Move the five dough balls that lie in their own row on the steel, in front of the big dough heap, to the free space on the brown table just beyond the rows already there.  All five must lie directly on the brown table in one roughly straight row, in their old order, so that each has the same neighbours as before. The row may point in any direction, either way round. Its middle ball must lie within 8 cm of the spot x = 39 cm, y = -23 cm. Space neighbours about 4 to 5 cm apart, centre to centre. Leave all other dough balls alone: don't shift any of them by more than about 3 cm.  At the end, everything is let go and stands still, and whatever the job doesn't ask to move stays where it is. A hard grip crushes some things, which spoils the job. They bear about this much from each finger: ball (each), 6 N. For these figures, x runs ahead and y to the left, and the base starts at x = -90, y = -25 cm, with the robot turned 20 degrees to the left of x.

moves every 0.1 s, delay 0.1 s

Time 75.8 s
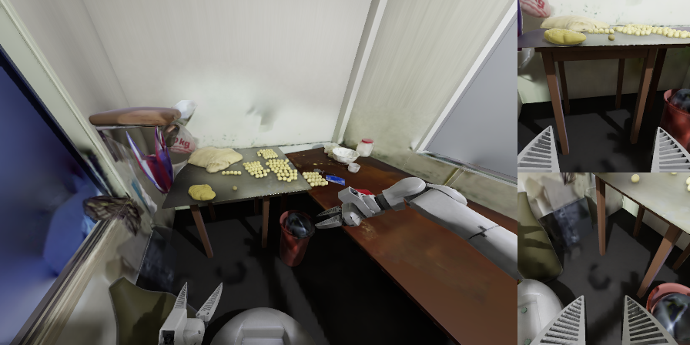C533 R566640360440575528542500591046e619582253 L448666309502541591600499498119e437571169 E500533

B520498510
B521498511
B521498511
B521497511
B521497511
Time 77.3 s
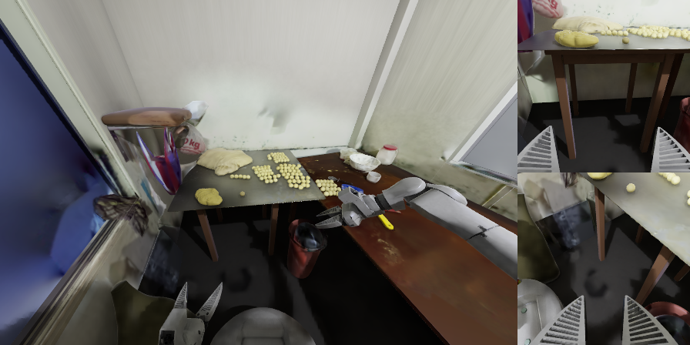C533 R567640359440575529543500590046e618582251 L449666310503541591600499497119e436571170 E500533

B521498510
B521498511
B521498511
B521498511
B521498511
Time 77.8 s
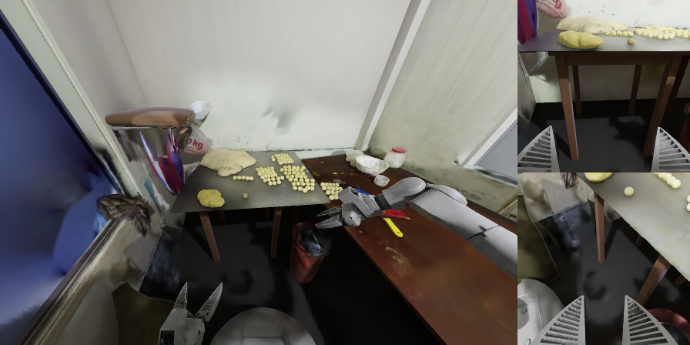C533 R566637363440575528543500590046e618579255 L448662312503541591600499498119e436567173 E500533

B522498511
B522498510
B522498510
B521499511
B521499511
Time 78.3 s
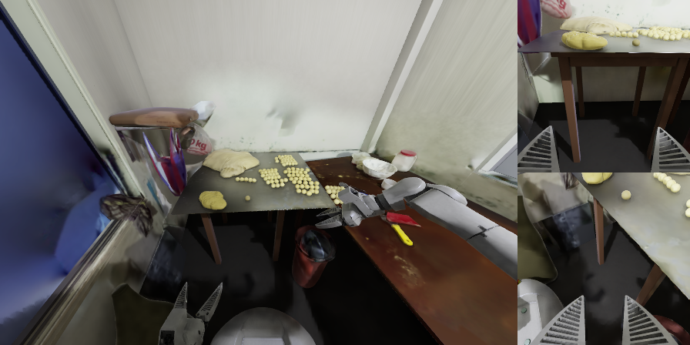C533 R567640360440575529543500590046e619583252 L449666310503541591600499498119e437571170 E500533

B521499511
B521499511
B522499511
B522499511
B522499511
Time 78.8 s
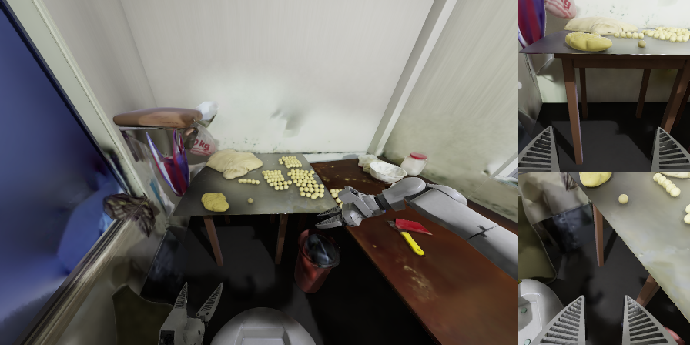C533 R564641358440575528542500591046e616583250 L446666307502541591600499498119e434571167 E500533

B522499510
B521499510
B521500511
B521500511
B521500511
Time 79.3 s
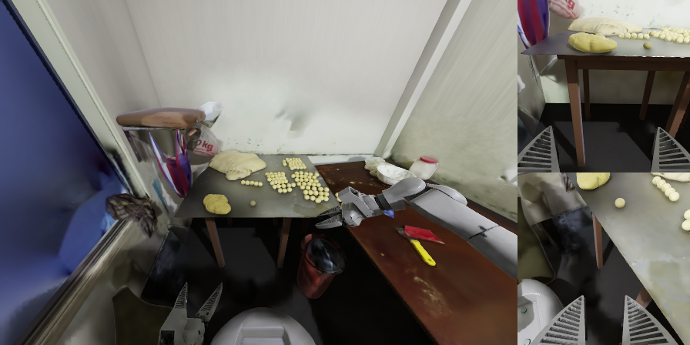C533 R568640361440575528542500591046e620582254 L450665311502541591600499498119e439570171 E500533

B522499511
B522499511
B522499511
B522499511
B521499510
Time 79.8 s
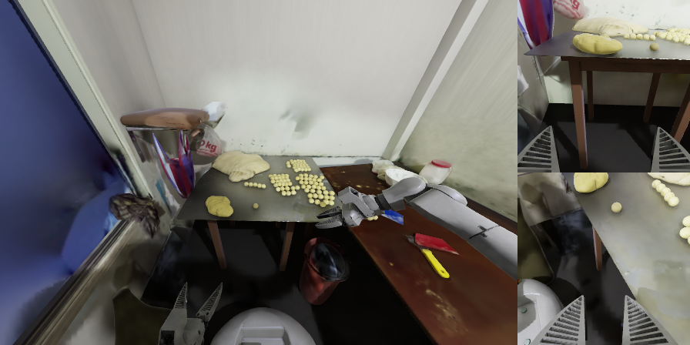C533 R566640361440575528542500591046e620583254 L449666309501541591600499499119e439571169 E500533

B521499510
B521499510
B521499511
B522499511
B522500511
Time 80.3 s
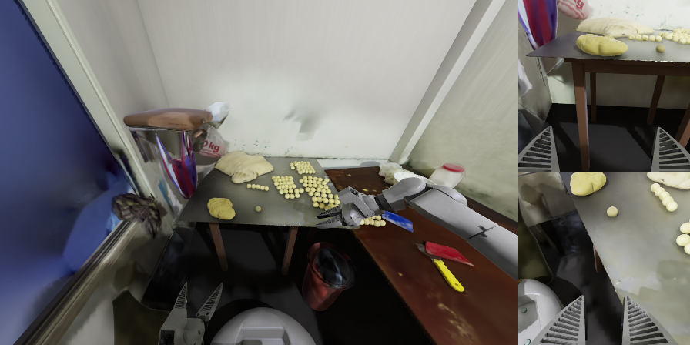C533 R566636359440575528542500591046e618579252 L448662308502541591600499498119e437567168 E500533

B522500511
B522500511
B521499511
B521499511
B521499511
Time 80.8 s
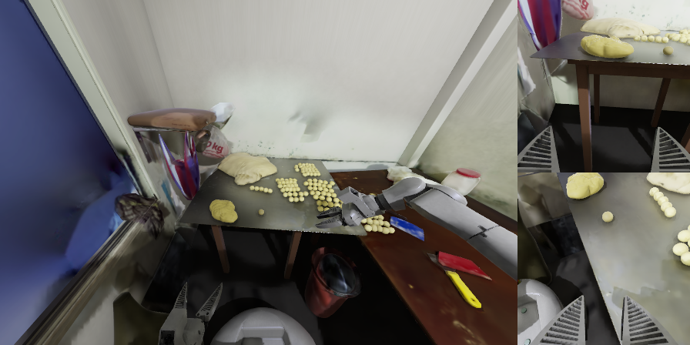C533 R572637358440575528543500590046e624579251 L454662308503541591600499498119e442567168 E500533

B521499511
B522499510
B522499510
B522499511
B522499511
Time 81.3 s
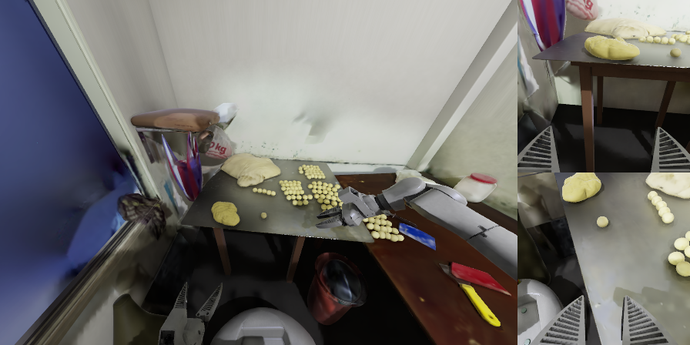C533 R567641364440575528542500591046e620584257 L449667312501541591600499499119e439572172 E500533

B522499511
B521499511
B521499511
B521499510
B521499510
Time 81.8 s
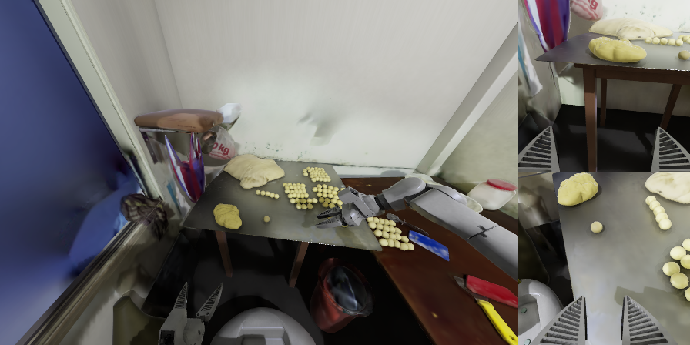C533 R568639363440575528542500591046e621581255 L450664312502541591600499499119e439569172 E500533

B522499510
B522499511
B522499511
B522499511
B522499511
